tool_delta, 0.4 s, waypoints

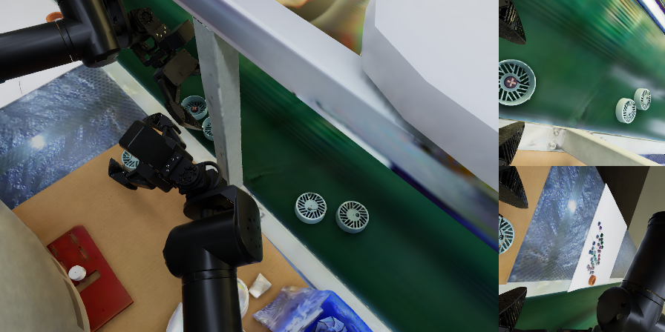R -242 587 413, -69 35 63, 58 -25 77, 92. L -77 662 525, 61 70 -37, -51 -1 -86, 92. Camera 708, 0 86 51, 100 0 0

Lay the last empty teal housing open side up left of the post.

R439487539517481524501 L500500500500500500501
